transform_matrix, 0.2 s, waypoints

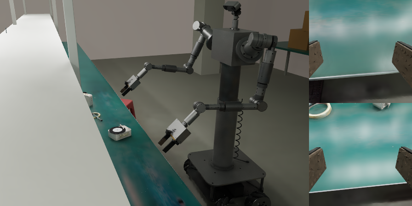R 739 -414 118, 74 -1 -67, -2 -100 0, 78. L 665 444 69, 73 1 -68, -1 -100 -2, 78. Base. Camera 1092 1783 835, -25 -90 -34, -96 27 0
right matrix: 0.673 -0.015 0.740 0.739 -0.013 -1.000 -0.008 -0.414 0.740 -0.004 -0.673 0.118; gripper: 0.078
left matrix: 0.684 -0.008 0.730 0.665 -0.021 -1.000 0.009 0.444 0.730 -0.022 -0.684 0.069; gripper: 0.078
base: 0.000 0.000 0.000

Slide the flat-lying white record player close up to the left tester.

left matrix: 0.682 -0.008 0.731 0.665 -0.022 -1.000 0.010 0.444 0.731 -0.023 -0.682 0.069
base: 0.009 0.002 -0.015
